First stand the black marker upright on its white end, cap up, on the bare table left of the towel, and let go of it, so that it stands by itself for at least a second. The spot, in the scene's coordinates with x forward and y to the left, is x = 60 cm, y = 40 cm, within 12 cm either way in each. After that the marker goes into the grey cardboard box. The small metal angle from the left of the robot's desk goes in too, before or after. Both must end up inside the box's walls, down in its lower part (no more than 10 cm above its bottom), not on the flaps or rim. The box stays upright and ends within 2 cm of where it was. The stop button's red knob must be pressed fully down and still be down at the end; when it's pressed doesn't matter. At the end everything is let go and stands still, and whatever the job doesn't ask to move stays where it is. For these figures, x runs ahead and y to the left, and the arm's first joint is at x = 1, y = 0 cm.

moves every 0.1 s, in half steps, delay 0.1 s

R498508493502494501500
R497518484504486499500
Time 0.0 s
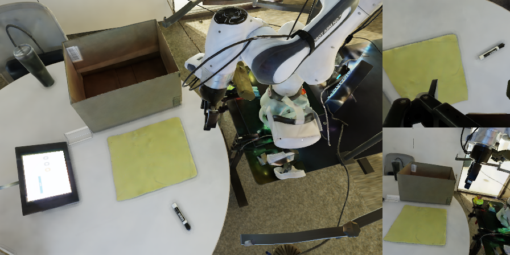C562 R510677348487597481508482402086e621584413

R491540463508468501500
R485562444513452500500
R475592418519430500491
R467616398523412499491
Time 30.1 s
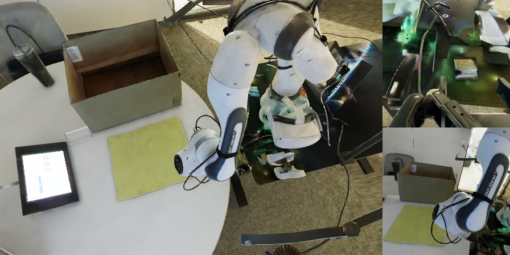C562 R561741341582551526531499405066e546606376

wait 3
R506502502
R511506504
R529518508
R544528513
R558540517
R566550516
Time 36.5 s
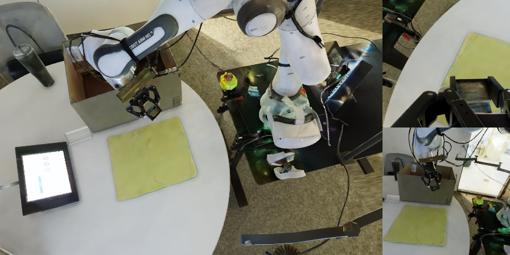C562 R464704373551581470426523437044e539604401

R365420638527574509490
R363436640528576511490
R361472639528576511490
R359504638528576511490
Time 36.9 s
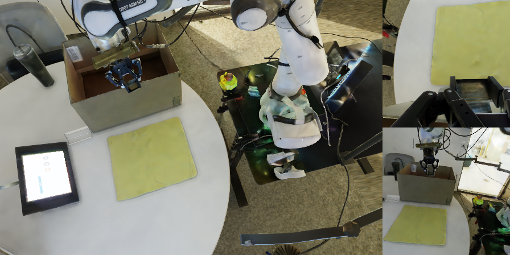C562 R443692394531589465407521470044e538605407

R362546635526574511490
R365576632525574513490
R380604618522566510490
R397618607518558508490
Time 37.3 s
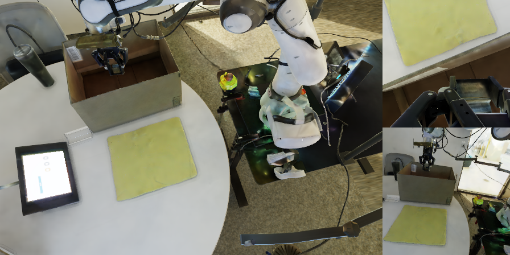C562 R423697414510595470401512507044e533611410

R423636584513546504490
R442650567509536503490
R466664546506524500490
R484672530503516499490
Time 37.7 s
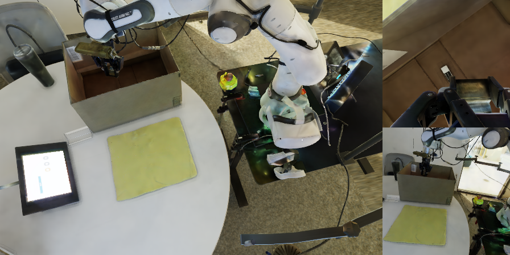C562 R413717426499597476404506528044e526621412

R494670519501510496490
R499664515499506497490
R499644510
R497628509
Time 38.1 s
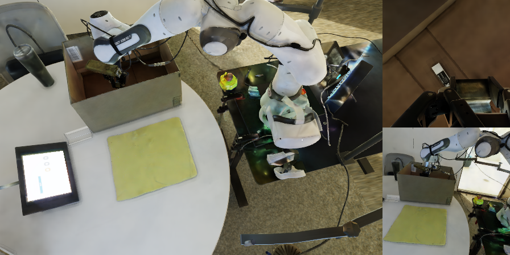C562 R412743428498598479406506533044e520632412

R493596508
R491574508494502500490
R490546505494500500490
R489526503494500500490
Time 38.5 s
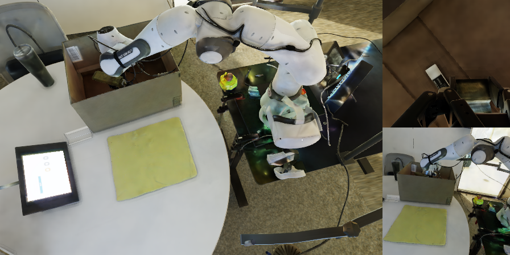C562 R413759429499598479406506533044e517641413

R491512503494500500490
R491504501494500500490
R496502501494500500490
R497504501494502500490
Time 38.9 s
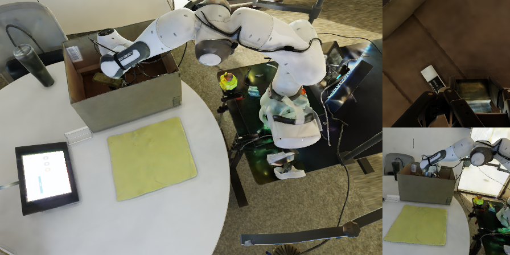C562 R412761429498598479406505533044e517644413

R497504501494502498490
R499504502494500498490
hold
hold
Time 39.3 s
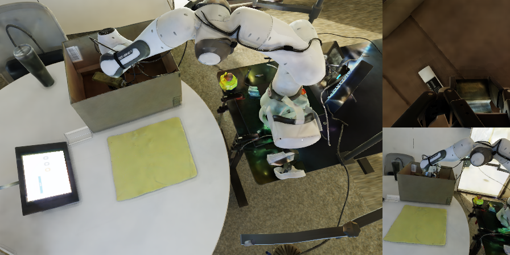C562 R411761430497597478406505534044e517644415

R505500497
R505498497
R503498497
hold
